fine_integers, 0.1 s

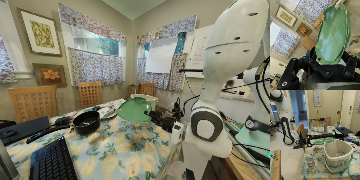R 549 95 193, 96 -26 -5, -19 -58 -79, 86. Camera 449 524 477, 39 -88 -26, -91 -41 4
54858,9493,19286,-16610,11126,-18033,8606

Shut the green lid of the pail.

55009,9841,20938,-15829,12239,-17948,8606
